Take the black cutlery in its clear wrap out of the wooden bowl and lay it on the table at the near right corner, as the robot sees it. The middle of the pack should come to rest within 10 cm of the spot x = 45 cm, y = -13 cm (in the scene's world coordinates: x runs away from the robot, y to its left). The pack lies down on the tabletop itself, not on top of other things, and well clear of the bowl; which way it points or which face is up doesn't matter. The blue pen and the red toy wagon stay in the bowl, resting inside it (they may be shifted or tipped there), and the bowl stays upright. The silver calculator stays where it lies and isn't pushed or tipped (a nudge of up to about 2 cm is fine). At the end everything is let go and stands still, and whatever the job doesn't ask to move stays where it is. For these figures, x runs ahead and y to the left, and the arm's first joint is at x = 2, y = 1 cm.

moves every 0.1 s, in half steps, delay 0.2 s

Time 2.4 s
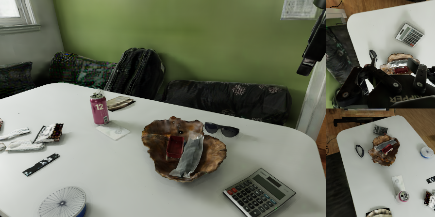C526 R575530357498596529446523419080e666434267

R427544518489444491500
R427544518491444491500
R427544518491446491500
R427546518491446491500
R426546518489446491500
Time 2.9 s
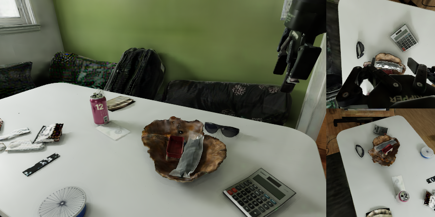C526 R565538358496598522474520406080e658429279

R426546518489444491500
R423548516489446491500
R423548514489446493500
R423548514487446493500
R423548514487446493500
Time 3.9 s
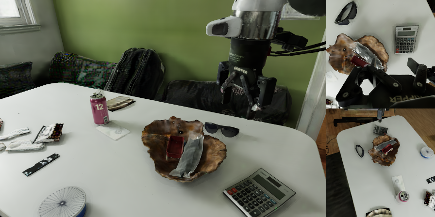C526 R543558360500600507545506411080e630431303

R428544508487446489500
R428544506485448490500
R428544506485448490500
R426544506485448490500
R430542506487450489500
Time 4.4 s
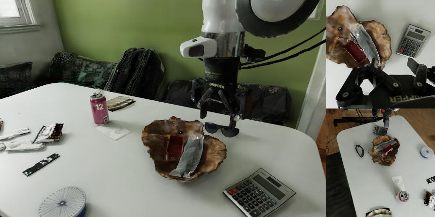C526 R533567361504600502572498431080e617437311

R436538507489456491500
R447530510491462491500
R463518510493472493500
R469512511495476494500
R473508511497478494500
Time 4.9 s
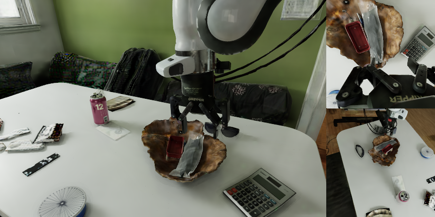C526 R523575361510599496588490453080e606444318

R475506511497480494500
R477506511497482494500
R477506511497482494500
R479506510498482496500
R479506508498482496500
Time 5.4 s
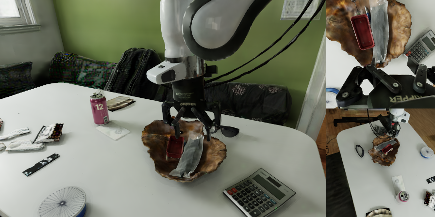C526 R519578361512599495592487463080e602449321

R485502508498488496500
R489498509500492496500
R493494509500494498500
R495492509
R495492507
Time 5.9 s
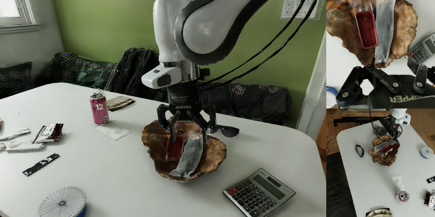C526 R517580362514599495594485469080e600451322

R495492507
R497494506
R498496504
hold
hold
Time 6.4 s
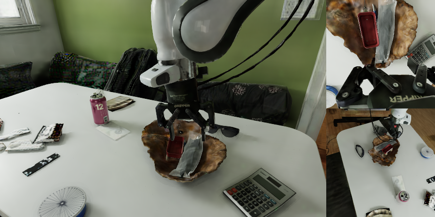C526 R516579362514599495595485471080e600451322

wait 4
R502520498500502496500
R501538494497502494500
R501564492497504492500
R499578492497504490500
R497562494499504492500
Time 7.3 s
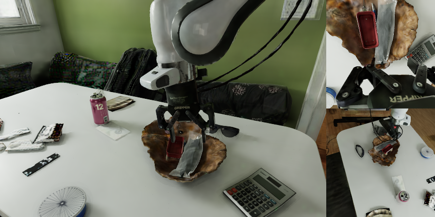C526 R517581362516599494594483472080e599453323

R494558499502506496500
R492550501504506498500
R490546503504504500500
R488532503504504502500
R488530503504504504500
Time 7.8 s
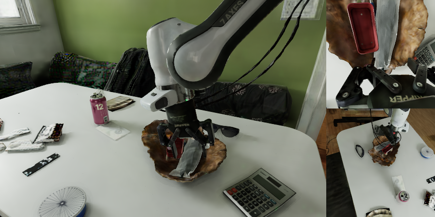C526 R519593361521597492593478472080e594459327

R486528503507504505500
R487528505507504505500
R488522505506504503500
R488522505504504504500
R488522505504504504500
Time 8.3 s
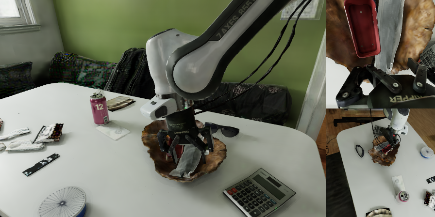C526 R519598361522597491593477472080e592462328

R489524507507504505500
R489524507507504505500
R491520507507504505500
R491514507506504503500
R491508507506504503500
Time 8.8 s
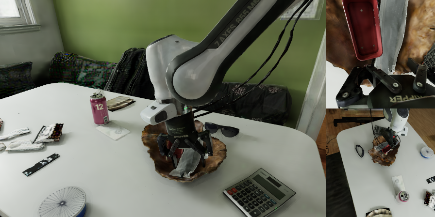C526 R518601361522597491593477472080e591464329

R491506507506504503500
R491506507506506503500
R490506505506506503500
R492506505504504504500
R496504502
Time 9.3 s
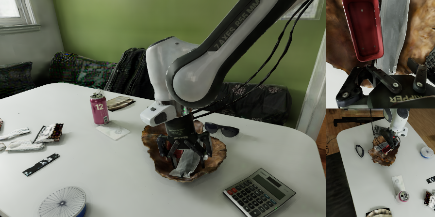C526 R518602361521597492593478471080e591465329

hold
hold
hold
hold
R504498498
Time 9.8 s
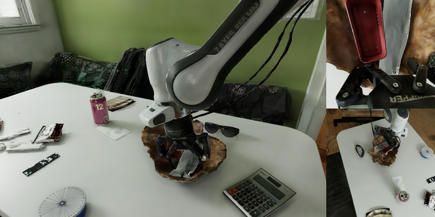C526 R517602362520598493593479470080e590465328

R504498498
R504498498
R504498498
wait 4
R502496500500500500460
R502496500500500500460
R502496500500500500460
R502498500500500500460
R502500498500500500460
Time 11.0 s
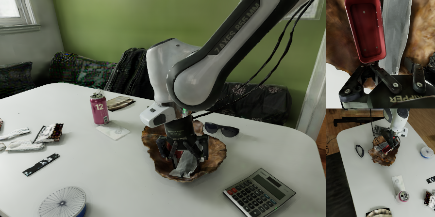C526 R517603362520598494593479470063e590465328

R500500500500500500460
R500500500500500500460
R500500500500500500460
R500500500500500500460
hold
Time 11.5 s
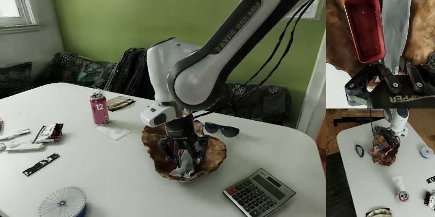C526 R517602362520598494593479470042e591464328

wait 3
R502486498
R504470498
R510450499
R516434498
R532418503
R549406505
R559412508496500496490
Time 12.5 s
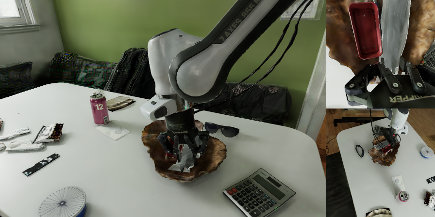C526 R517597363518598495593481470042e593461327

R563422507494498497490
R550448499494498497490
R533472490492498497490
R516488484492498497490
R508496483492498497490
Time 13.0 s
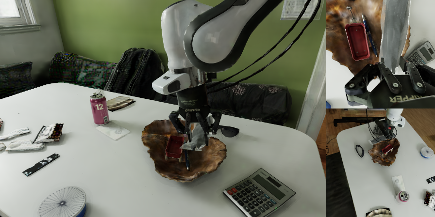C526 R525583367518598496593482468042e601451324

R504496485492496497490
R501494488494496497490
R499494492494498499490
R498494496
R496496502
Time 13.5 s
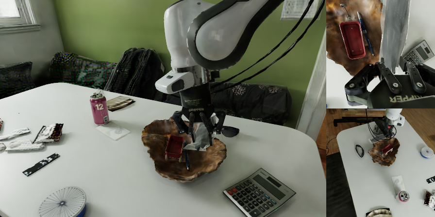C526 R527583365519598495593480469042e602450324

R496498504
R496500502
R496502500
R496502500
hold
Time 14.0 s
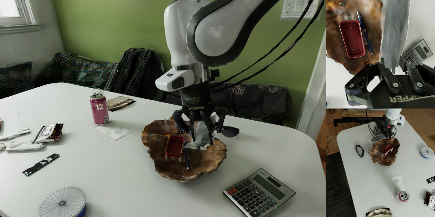C526 R527582365519598493593479470042e603450324

hold
R498504500
R500504500
R500504500
R525506509502502502490
R552510517502506504490
R579512526503508506490
R596508530505510510490
R600502527505508512490
R603496523507508513490
R605494521507508513490
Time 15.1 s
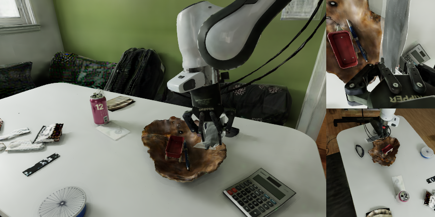C526 R536585369519598491592479466042e606448326

R605496519507508513490
R605496519507508513490
R605496521507508513490
R603496521507508513490
R603496521509508513490
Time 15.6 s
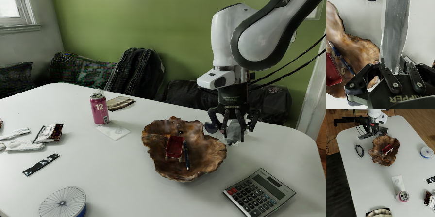C526 R554586374513599491590484460042e614443325

R603496521509508513490
R603496519509508513490
R603496519509510513490
R601498521509510513490
R601498521509510513490
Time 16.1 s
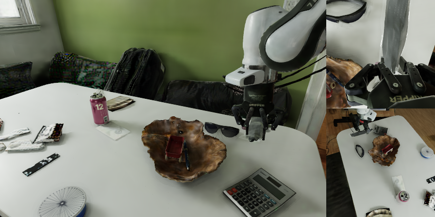C526 R571588380508599492588490454042e622439324

R595512520509508513490
R590526518509508511490
R582536517509506511490
R557528510509504507490
R539536508509502505490
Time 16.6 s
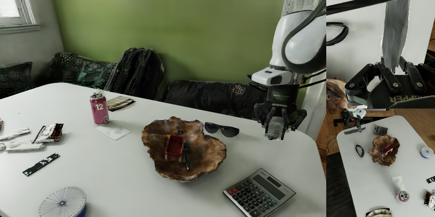C526 R588591384501600493585496448042e627438325

R523542506508500503490
R517546504506498503490
R517546504506498501490
R515536506506498501490
R509530507506500501490
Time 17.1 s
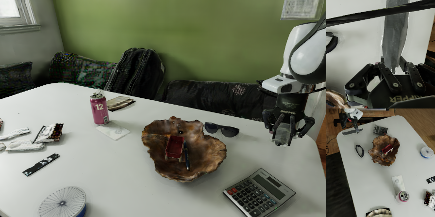C526 R595598385499600494584498447042e627440329

R505524510506498501490
R501522510506498501490
R501520510506498503490
R501522510506498503490
R501522510506498503490
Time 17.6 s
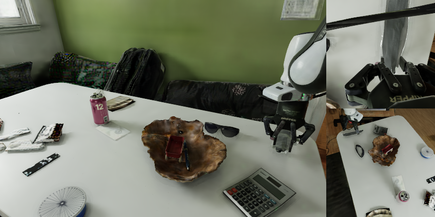C526 R596603385499600494584498446042e626442333

R499516510506500501490
R499510510506500501490
R497506510506500501490
R497502508506500503490
R499502508506500501490
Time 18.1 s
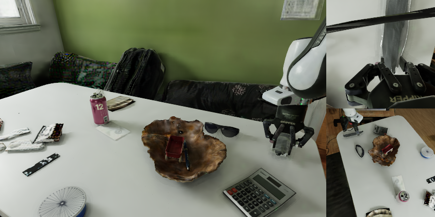C526 R596606385499600494585498447042e625444336

R499502508506500501490
R500502504
hold
hold
R504500496
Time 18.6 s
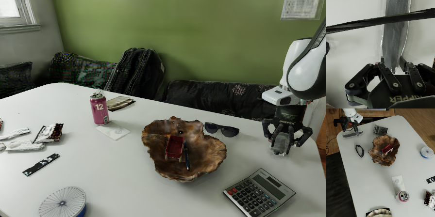C526 R596606386498600496584500446042e625445336

R504498496
R502498496
hold
hold
R500496500
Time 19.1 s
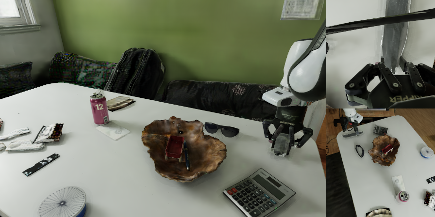C526 R596607386498600497585500447042e624445336

R500496500
R502496502
R502496502
R502494502500500500528
R502494502500500500528
R502492502500500500528
R502492500500500500521
R504446498500500500512
R504400496
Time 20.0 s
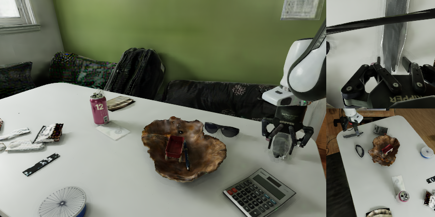C526 R596606386498600497585500447062e625444335

R505356493
R507330489
R511368487
R514420484
R518468482
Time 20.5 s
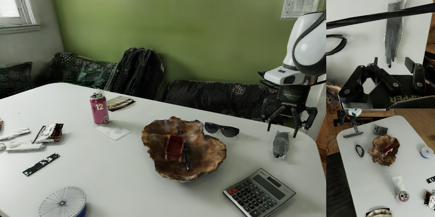C526 R594588388497600499585502447070e630436324

R518498484494500497500
R515508488494500497500
R512506495494500497500
R506502499
hold
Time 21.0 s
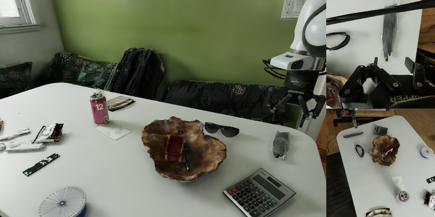C526 R595581386497600499585502447070e634432315

R496500504
R494500505
R494500505
R494502503
R496502500
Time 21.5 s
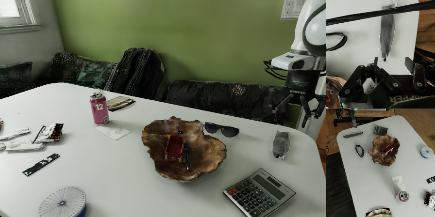C526 R597581386498600497585500447070e635432315

R496504500
hold
hold
hold
hold
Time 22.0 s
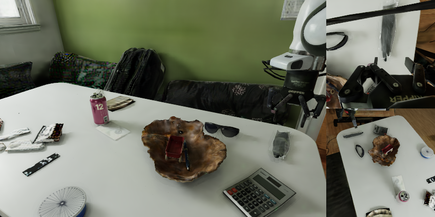C526 R596581386498600497585500447070e634432316

hold
hold
hold
hold
hold
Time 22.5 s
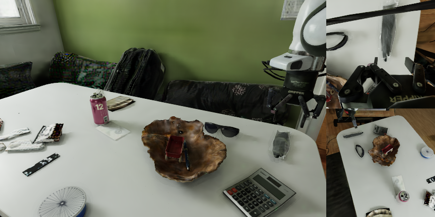C526 R596581386498600496585500447070e634432316

hold
hold
hold
hold
hold
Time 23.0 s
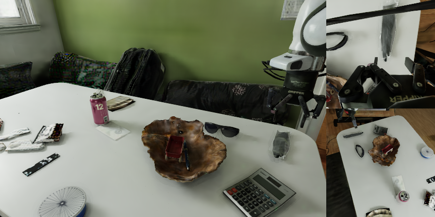C526 R596581386498600496585500447070e634432316

hold
hold
hold
hold
hold
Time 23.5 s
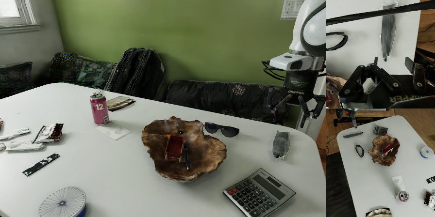C526 R596581386498600496585500447070e634432316

done
